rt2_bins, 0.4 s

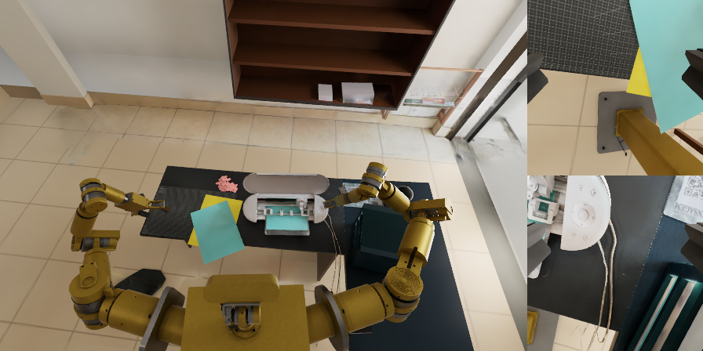R 456 -391 233, 39 0 -92, 20 -97 9, 91. L 436 423 201, 19 -29 -94, 7 -95 31, 91. Camera -137 -40 1335, 56 -1 -83, -2 -100 0

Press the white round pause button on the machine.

0 135 163 103 146 115 84 1 164 108 160 97 109 143 0
